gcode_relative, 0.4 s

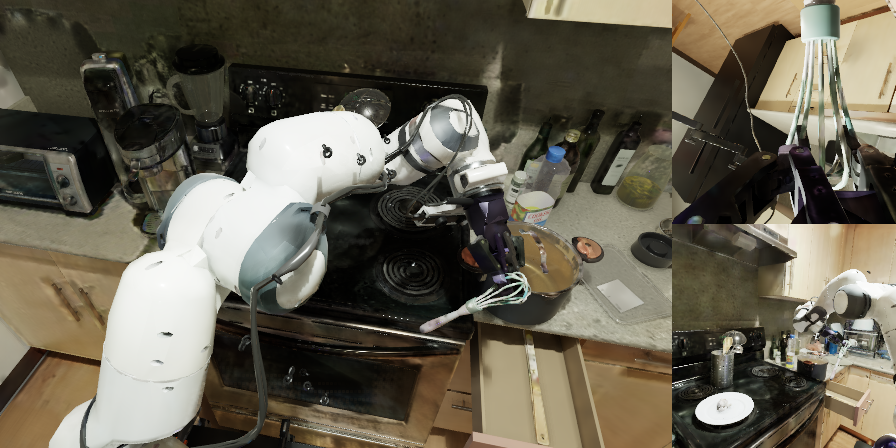R 342 -495 305, -79 -32 -52, 56 -73 -40, 26. Camera -139 -258 877, 72 9 -69, 13 -99 1

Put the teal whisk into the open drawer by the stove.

G91 G1 X-57.6 Y-56.7 Z-73.6 A-8.5 B-11.8 C-14.2 S0.1
